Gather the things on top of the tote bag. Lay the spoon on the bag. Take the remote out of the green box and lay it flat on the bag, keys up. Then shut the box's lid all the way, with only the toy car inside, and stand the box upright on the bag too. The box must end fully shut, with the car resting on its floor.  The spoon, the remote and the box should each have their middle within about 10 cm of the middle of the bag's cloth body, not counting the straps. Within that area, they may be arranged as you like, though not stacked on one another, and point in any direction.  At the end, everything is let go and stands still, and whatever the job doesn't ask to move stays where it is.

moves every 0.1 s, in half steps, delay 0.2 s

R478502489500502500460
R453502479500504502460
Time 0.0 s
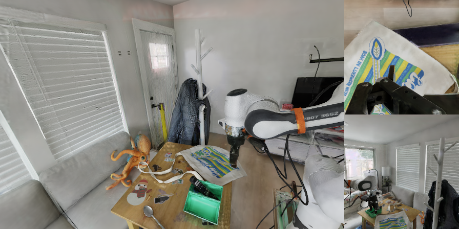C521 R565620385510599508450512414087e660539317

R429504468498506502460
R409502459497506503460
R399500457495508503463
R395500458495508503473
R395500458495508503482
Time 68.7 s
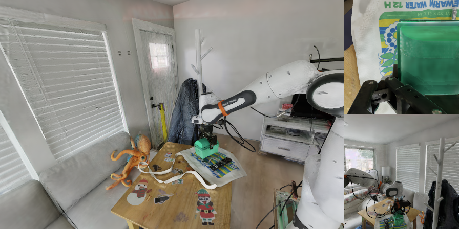C521 R544635440501600500548499412078e618530353

R488520526
R489514522
R489514520
R490514518
R490518518
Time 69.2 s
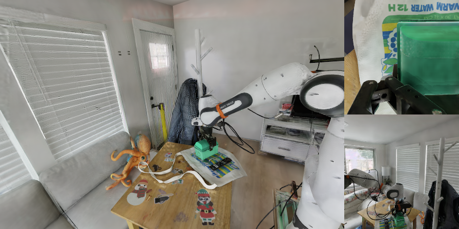C521 R544638441502600500548499412078e616530355

R490516516
R491512514
R493508513
R493506513503502505490
R493506513503502505490
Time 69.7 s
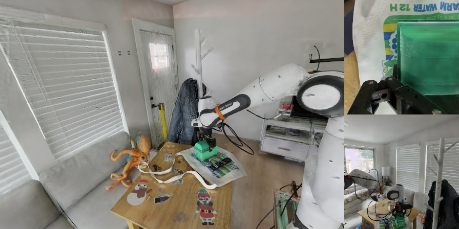C521 R544640442502600500548499412078e615531355

R493506511
R497504505
R498504502
hold
hold
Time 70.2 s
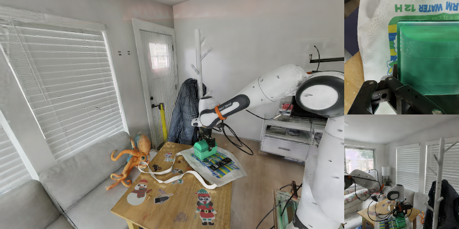C521 R543641444500600502547502412078e614531356

hold
hold
hold
R498500498500500500514
R500500498500500500509
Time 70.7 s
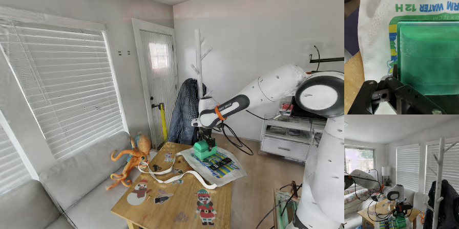C521 R543641444499600502547502412078e614531356

R500500498500500500509
R500500498500500500505
hold
hold
hold
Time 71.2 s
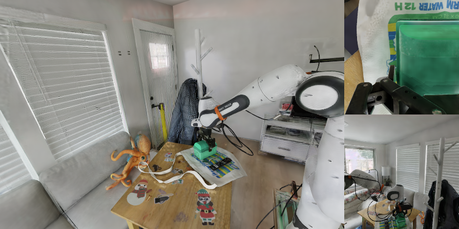C521 R542641444499600502548502412087e615530355

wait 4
R502468500
R502440500
R502396500
R504362499
R507342497
R507338497
R509362498499500494500
R510386500500502492500
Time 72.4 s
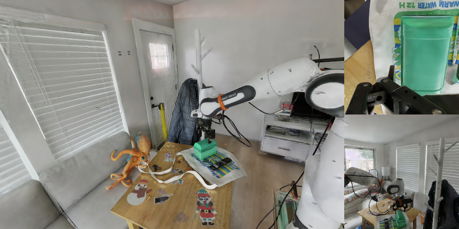C521 R541620444496600502548503412087e619529352

R510430502500502492500
R509464504500502490500
R509486504500502490500
R509496504500502490500
R509496504500502490500
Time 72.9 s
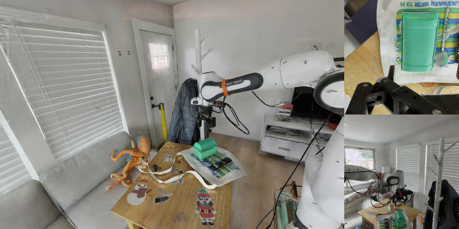C521 R541606443495600501548504412087e622529350

R509496504500502490500
R507496506502502492500
R503496507501504494500
R501498506
hold
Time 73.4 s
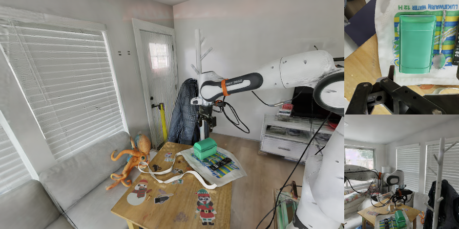C521 R543606443499600501548502412087e622529351

hold
hold
hold
hold
hold
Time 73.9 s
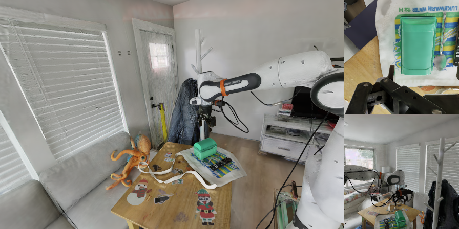C521 R543606444500600502547501412087e621529351

hold
hold
hold
hold
hold
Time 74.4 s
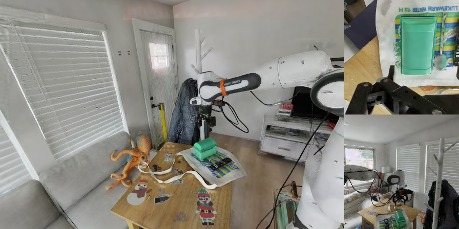C521 R543606444500600502547501412087e621529351

hold
hold
hold
hold
hold
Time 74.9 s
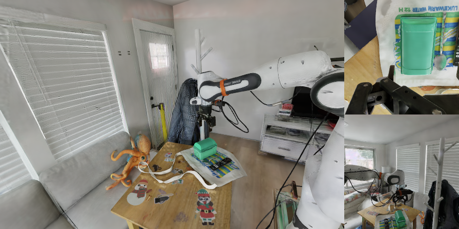C521 R543606444500600502547501412087e621529351

done
